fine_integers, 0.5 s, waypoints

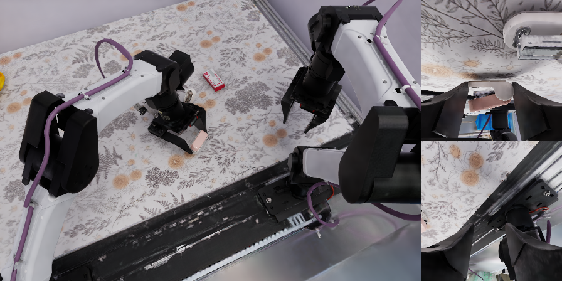R 116 -339 130, 2 -1 -100, -81 -59 -1, 49. L 224 -120 20, -18 -14 -97, 54 -84 2, 65. Camera -124 -12 690, 43 -19 -88, -41 -91 0
11559,-33882,12972,-27950,14293,-283,4885,22441,-11971,2045,29130,8565,-3347,6548

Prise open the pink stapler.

11578,-33909,12982,-27966,14277,-303,4978,22207,-11709,2067,29254,8644,-3531,5502
